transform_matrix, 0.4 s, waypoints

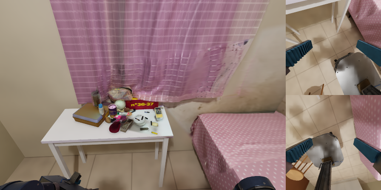R 315 -250 112, 5 -1 -100, -32 -95 -1, 91. L 438 235 135, 50 -31 -81, -40 -91 11, 92. Base. Head 0 30. Camera 142 1 741, 87 0 -50, 0 -100 0
right matrix: 0.947 -0.318 0.050 0.315 -0.318 -0.948 -0.010 -0.250 0.050 -0.006 -0.999 0.112; gripper: 0.091
left matrix: 0.772 -0.396 0.498 0.438 -0.265 -0.912 -0.314 0.235 0.578 0.110 -0.808 0.135; gripper: 0.092
base: 0.000 0.000 0.000
head: 0.000 0.523

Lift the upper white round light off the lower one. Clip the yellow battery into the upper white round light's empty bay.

right matrix: 0.936 -0.353 0.010 0.306 -0.353 -0.936 0.000 -0.216 0.009 -0.004 -1.000 0.108
left matrix: 0.696 -0.487 0.527 0.439 -0.301 -0.865 -0.402 0.191 0.651 0.121 -0.749 0.131
